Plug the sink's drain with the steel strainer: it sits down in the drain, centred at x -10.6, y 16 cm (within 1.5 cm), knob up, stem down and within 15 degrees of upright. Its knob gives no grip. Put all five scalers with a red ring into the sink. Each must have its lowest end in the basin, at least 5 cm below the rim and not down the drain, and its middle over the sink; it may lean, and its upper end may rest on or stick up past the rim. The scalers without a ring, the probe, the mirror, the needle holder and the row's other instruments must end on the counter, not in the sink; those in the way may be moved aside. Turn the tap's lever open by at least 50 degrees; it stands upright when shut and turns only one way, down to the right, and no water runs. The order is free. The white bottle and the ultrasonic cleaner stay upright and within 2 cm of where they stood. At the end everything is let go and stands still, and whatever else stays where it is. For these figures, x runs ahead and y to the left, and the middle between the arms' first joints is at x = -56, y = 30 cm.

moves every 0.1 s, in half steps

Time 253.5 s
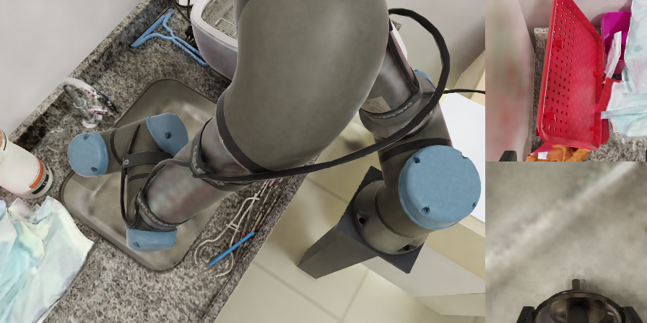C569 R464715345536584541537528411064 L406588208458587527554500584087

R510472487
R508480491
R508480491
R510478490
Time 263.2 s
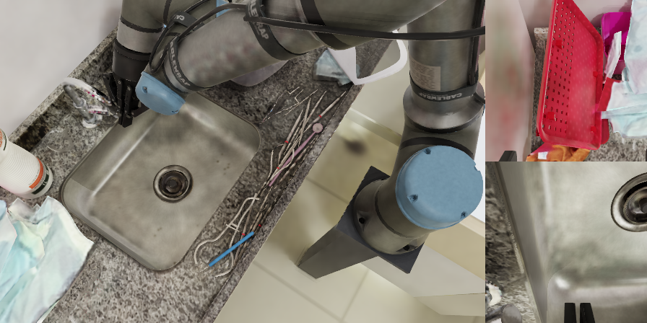C569 R438678343470582451583497444006 L406588208458587527554500584087

R457426503472460519500
R461428508475468520500
R472448506483480513500
R487476503493492508500
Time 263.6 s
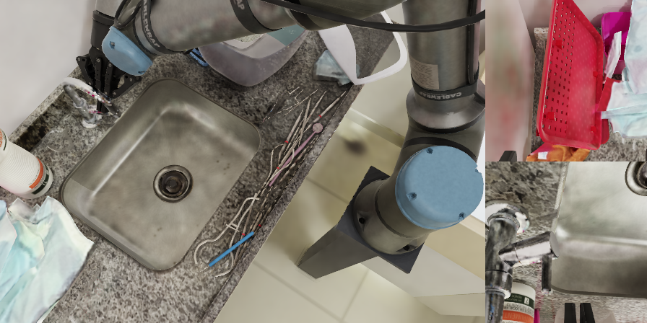C569 R432666344472571435592500461006 L406588208458587527554500584087

R497496500
hold
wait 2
R491508502
R481516502
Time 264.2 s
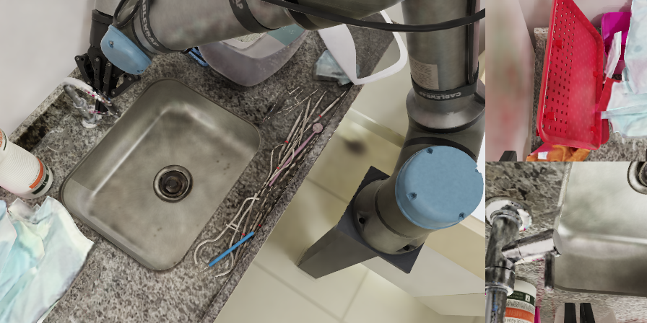C569 R431667344472571435592500461006 L406588208458587527554500584087

R474524502
R482518499
R491514507
R498512514
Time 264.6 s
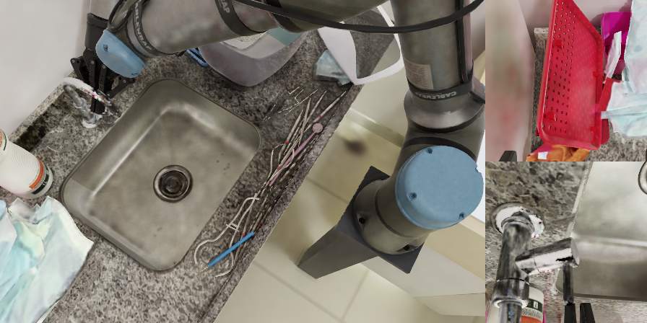C569 R428669345472571435592500461006 L406588208458587527554500584087

R500510523
R501506524
R501506524
R503508523
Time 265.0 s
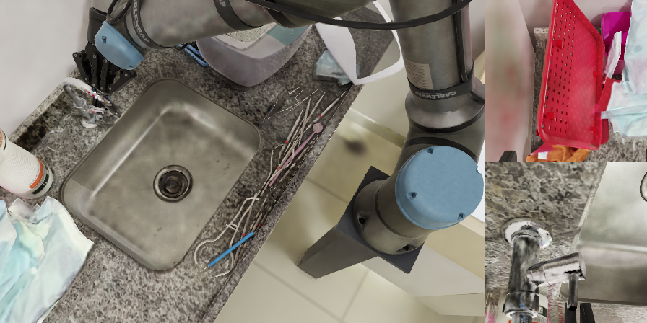C569 R428670349472571435592500461006 L406588208458587527554500584087

R500510523
R500514523
R500518520
R501520517
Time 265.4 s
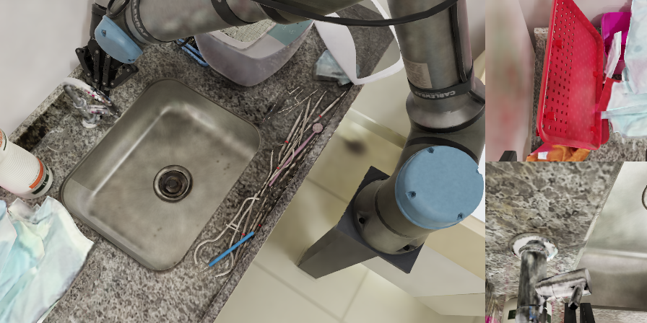C569 R428672353472571435592500461006 L406588208458587527554500584087

R501516512
R499514508
R501510504
R501508504
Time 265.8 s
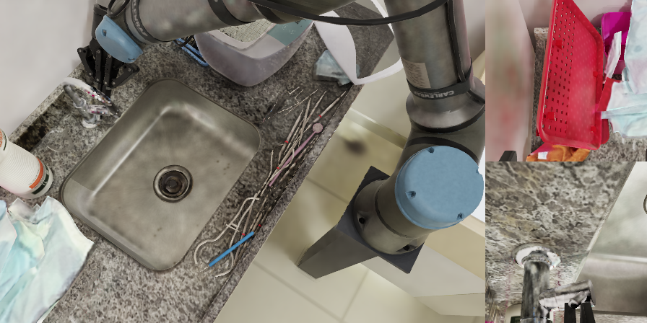C569 R428674354472571435592500461006 L406588208458587527554500584087

R502492503
R503480508
R503476508
R501474507
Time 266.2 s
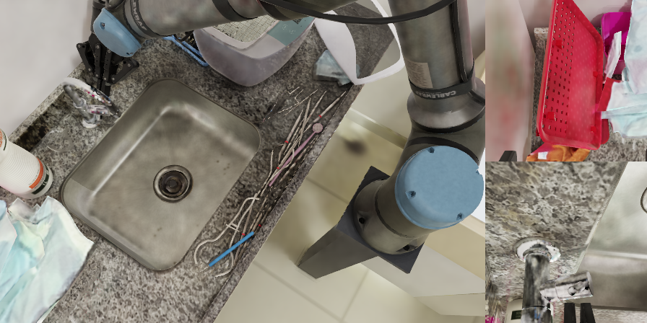C569 R429671355472571435592500461006 L406588208458587527554500584087

R502472506
R503466508
R502474506
R500486503
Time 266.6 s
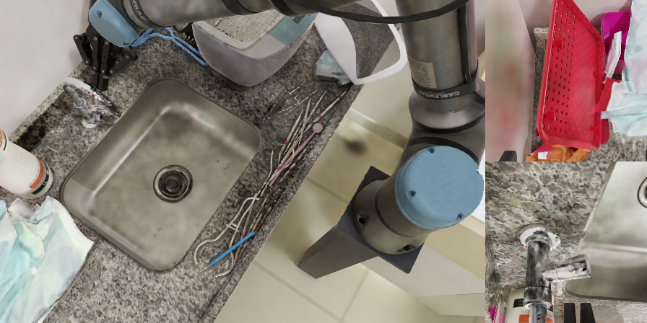C569 R429666356472571435592500461006 L406588208458587527554500584087

R498496501
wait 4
R506496498
R523484490505500496500
R547468476508500491500
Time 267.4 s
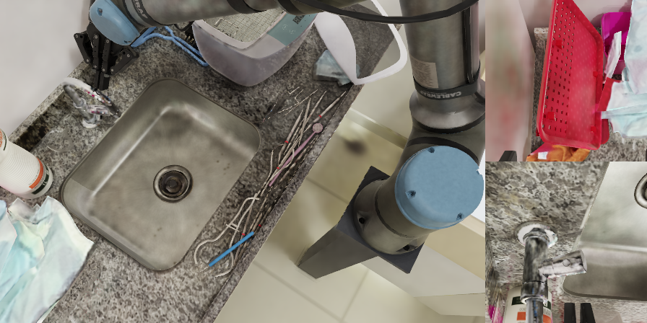C569 R432664355473572436592500461006 L406588208458587527554500584087

R575452462513502487500
R600444453515502486500
R624442447519504485500
R644446444523504484500
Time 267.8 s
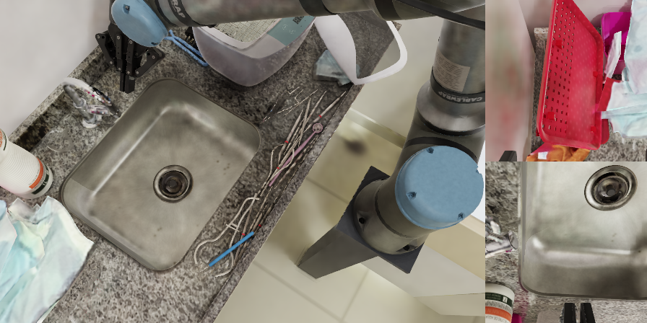C569 R450654347479580445591496459006 L406588208458587527554500584087

R661456444526506485500
R675468448528506484500
R681484453528508484500
R682502460529508485500
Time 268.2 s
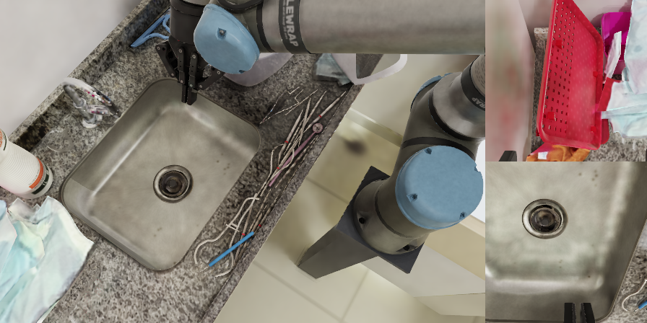C569 R482648338485591461589495454006 L406588208458587527554500584087

R676518470529510488500
R665532478527510489500
R647540487524510492500
R626546493521508494500
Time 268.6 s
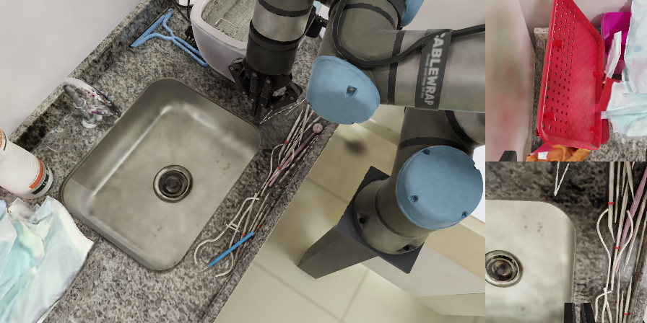C569 R508653334489596476586497449006 L406588208458587527554500584087

R600542498518506494500
R574536501514504495500
R544524501508504497500
R520514500
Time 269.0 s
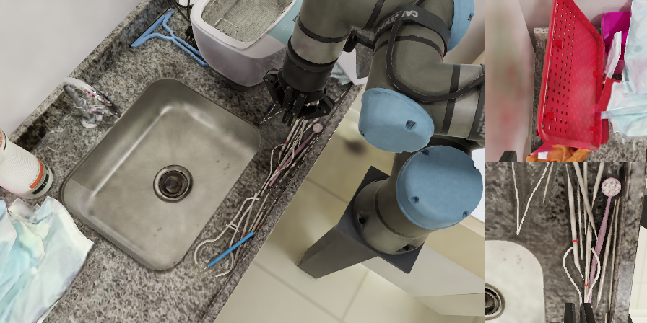C569 R524659334491598485584500445006 L406588208458587527554500584087

R506506498
hold
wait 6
R496512498
R489544493497500502500
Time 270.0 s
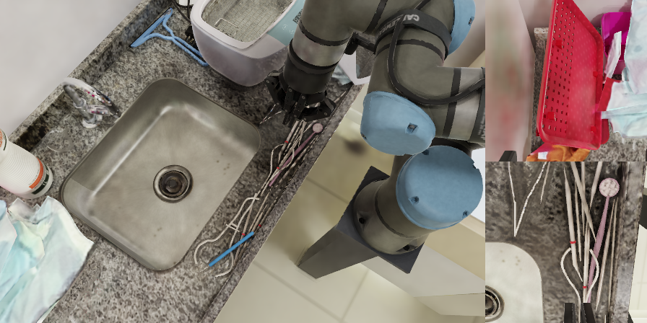C569 R523661334490598485584500445006 L406588208458587527554500584087

R487584483494500505500
R494612472492500506500
R506614468491500505500
R516596468491498505500
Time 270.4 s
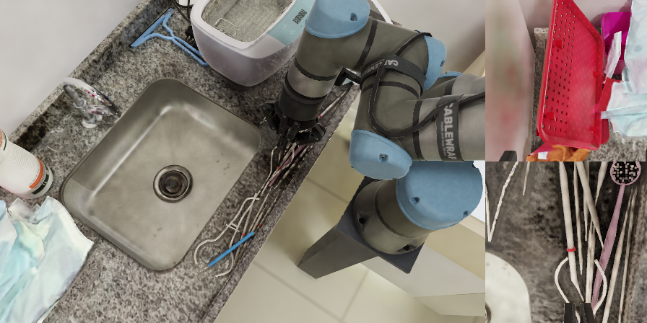C569 R523679329487597481584500445006 L406588208458587527554500584087

R514562476492500503500
R509528488
R500506497
hold
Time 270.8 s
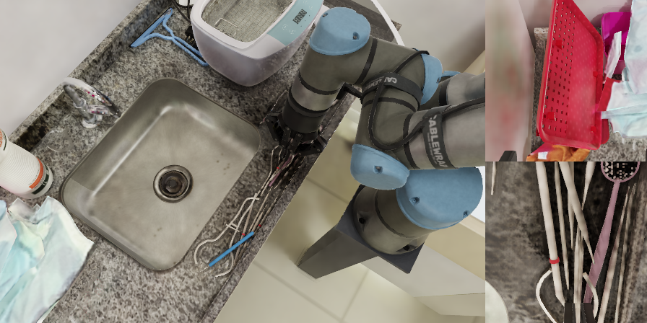C569 R524685327486597478584500445006 L406588208458587527554500584087

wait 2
R500502500
R500506500
R500508500
R500508500
R500506500
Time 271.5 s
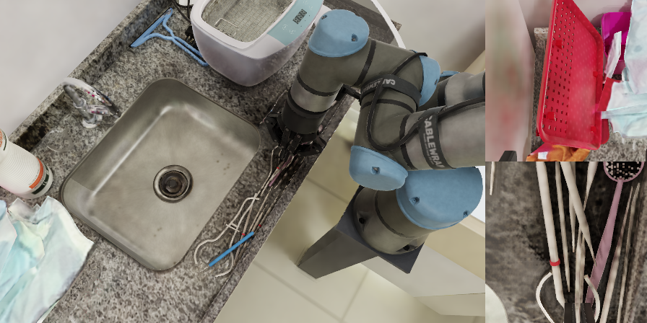C569 R524686327486597478584500445006 L406588208458587527554500584087

R500506500
R500506500
R500506500
R501506502
